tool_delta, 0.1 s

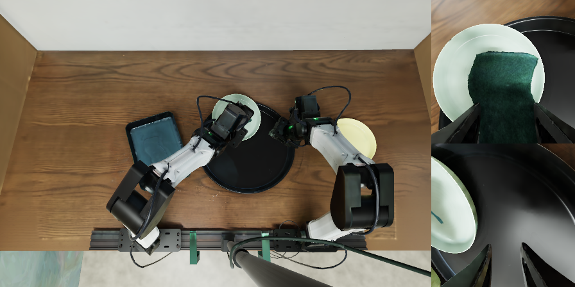R 208 860 317, -34 91 24, 82 41 -39, 29. L 65 822 335, 35 78 53, 77 8 -63, 51. Camera 922, 0 95 31, 100 0 0

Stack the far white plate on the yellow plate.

R508477502499504498499 L492489493504500501459
